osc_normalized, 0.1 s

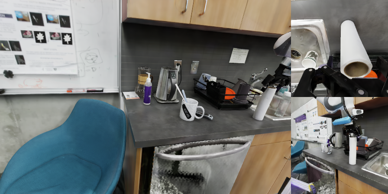R 326 -456 179, 24 -11 -96, 44 90 0, 88. Camera 109 584 408, 75 -55 -38, -57 -82 7

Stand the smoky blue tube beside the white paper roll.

[-0.001, 0.001, 0.017, 0.000, 0.000, 0.000, -0.99]
